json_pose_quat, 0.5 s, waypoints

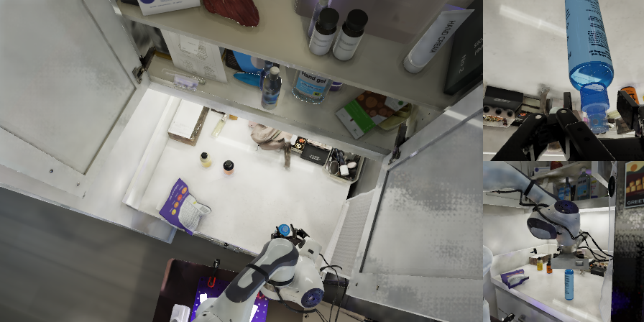R 384 -142 173, 60 22 -77, -35 94 0, 49. Camera 224 -11 1433, 29 6 -95, 19 -98 0
{"arm": {"position": [0.384, -0.142, 0.173], "rotation": [0.336, -0.168, 0.925, 0.060], "gripper": 0.049}}

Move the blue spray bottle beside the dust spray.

{"arm": {"position": [0.382, -0.142, 0.173], "rotation": [0.335, -0.163, 0.926, 0.059], "gripper": 0.010}}
